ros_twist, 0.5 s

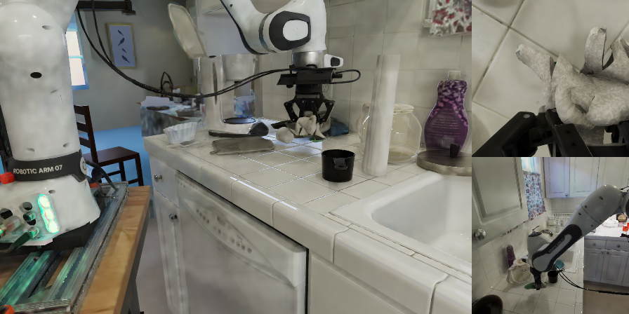R 593 220 80, 5 2 -100, -84 54 -3, 34. Camera 264 -629 282, 13 95 -28, 99 -15 -4

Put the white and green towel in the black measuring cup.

twist: {linear: {x: 0.000, y: -0.001, z: 0.006}, angular: {x: 0.00, y: 0.00, z: 0.00}}
gripper: {position: 0.000}
